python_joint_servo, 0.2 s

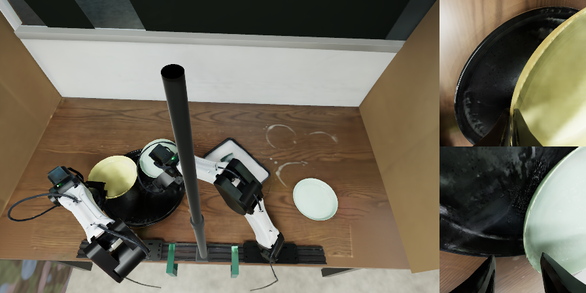R joints 56 121 90 -38 15 -86, 306 129 65, 41 14 -90, 55 74 37, 40. L joints 49 60 47 -66 16 -38, 155 361 133, 32 -3 -95, 94 -6 33, 3. Camera -168 -39 987, 55 -1 -84, 2 -100 3
right.servo_j([0.976, 2.107, 1.575, -0.658, 0.264, -1.509])
right.gripper.move(0.040)
left.servo_j([0.861, 1.040, 0.813, -1.150, 0.277, -0.662])
left.gripper.move(0.003)

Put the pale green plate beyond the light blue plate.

right.servo_j([0.978, 2.111, 1.581, -0.653, 0.252, -1.511])
left.gripper.move(0.000)
